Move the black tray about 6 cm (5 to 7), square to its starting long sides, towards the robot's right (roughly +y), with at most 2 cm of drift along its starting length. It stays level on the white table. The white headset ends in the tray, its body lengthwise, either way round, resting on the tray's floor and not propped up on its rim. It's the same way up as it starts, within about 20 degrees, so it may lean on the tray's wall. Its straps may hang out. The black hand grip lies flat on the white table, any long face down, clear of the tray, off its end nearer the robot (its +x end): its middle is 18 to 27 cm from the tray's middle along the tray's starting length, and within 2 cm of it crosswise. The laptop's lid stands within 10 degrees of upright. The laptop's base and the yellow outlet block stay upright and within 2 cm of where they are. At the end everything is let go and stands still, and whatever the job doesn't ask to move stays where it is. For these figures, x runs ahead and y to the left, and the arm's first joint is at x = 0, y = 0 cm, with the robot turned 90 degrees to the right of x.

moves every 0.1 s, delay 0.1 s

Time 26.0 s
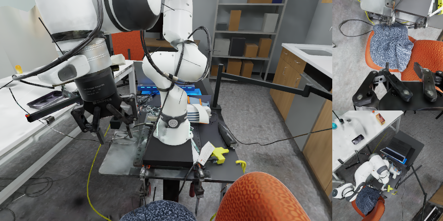C529 R471572344519598498598482512065e504473450

R449481509503500503494
R449482508503500503500
R448482508503500504495
R448482508503501504495
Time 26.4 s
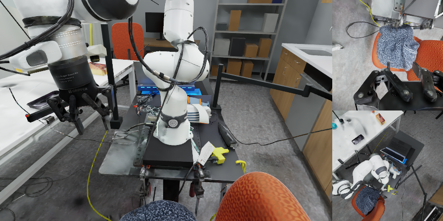C529 R457567346516599498598485509059e504473449

R448482509503501504500
R448482509503500503494
R448482509503500503494
R448482509504500503500
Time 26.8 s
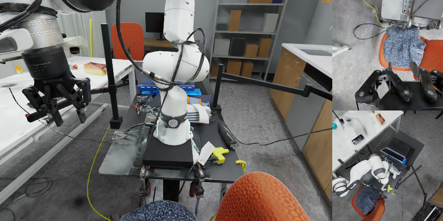C529 R444563348512599497599488506050e503472446

R448482511504501503495
R448482512504501503495
R451484513504501503500
R451484516503501503495
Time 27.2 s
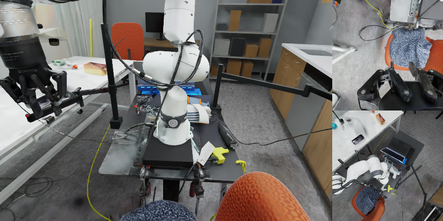C529 R430559351509600498600491503043e501472441

R451485518503501504495
R456486518503500503500
R456486522504500503494
R456486524504500503494
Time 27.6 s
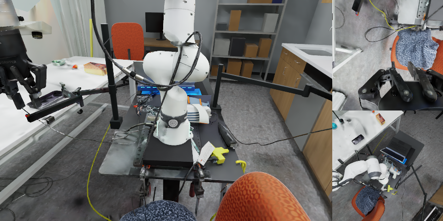C529 R417555355506600497600494500037e499472438

R460488523504501503495
R460489527503501503500
R460489530503501503500
R464490529503500503500
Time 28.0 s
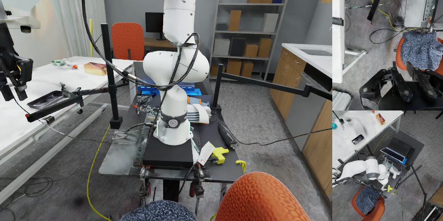C529 R406553361503600498600497497032e498472435

R464490532503501503500
R465491534503501504500
R467492532503501503500
R468494535503500504500
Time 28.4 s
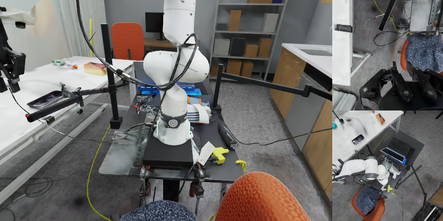C529 R397551370500600499600500494032e497472435

R467495538503500504500
R469495537502500504500
R469496539502501504500
R470497541502501505500
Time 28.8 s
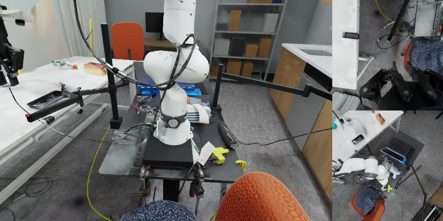C529 R389551380498600500600502492032e496472436

R471498542502501505500
R472498543502501505500
R473499544501501505500
R474500544501500504500
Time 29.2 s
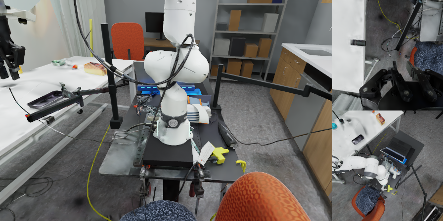C529 R382551393494600501599506489032e496472437

R474501545501500504500
R475502546502500504500
R475502546502501505500
R475502546502501505500
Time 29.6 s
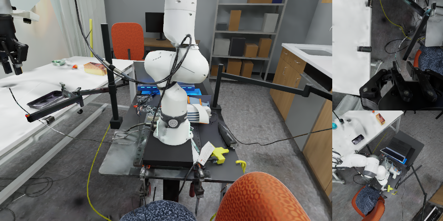C529 R375551406492600501599509486032e495473438

R474502546502501505500
R475502545502500504500
R475502545502500504500
R474501545501501504500
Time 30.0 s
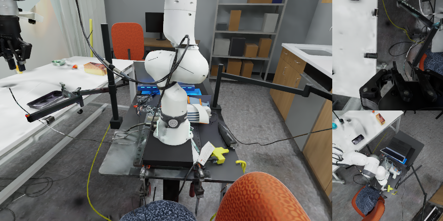C529 R369552419488599503598512484032e494473439

R473500543501501504500
R472499544501501504500
R472498544501501504500
R472498543501501504500
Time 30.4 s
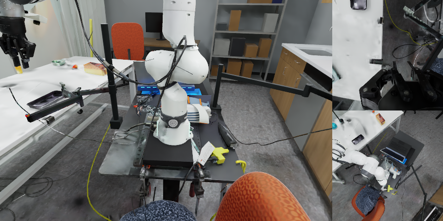C529 R364554433485599503597516481032e492473437

R471499544501501504500
R471500545502502504500
R471500545502502504500
R471502545503501504500
